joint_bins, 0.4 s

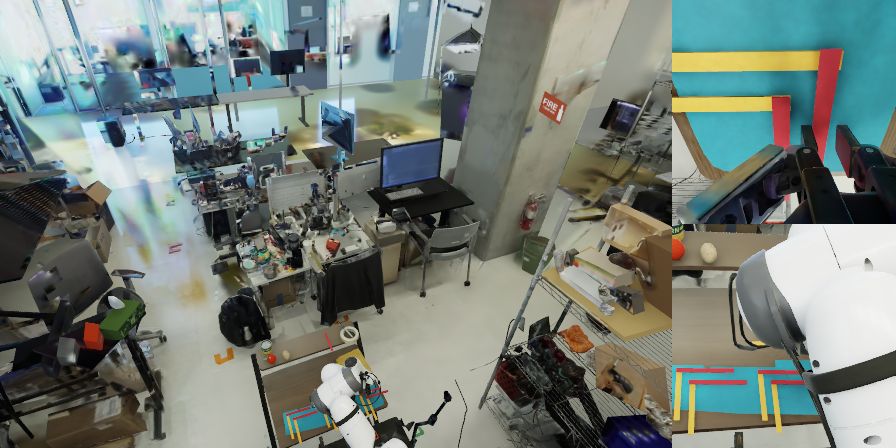R joints 24 58 -35 -114 31 164 65, 553 -203 24, 0 -34 -94, 100 0 0, 22. Camera -528 370 2040, 77 -27 -57, -33 -95 0

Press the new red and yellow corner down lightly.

92 103 156 129 141 112 93 63
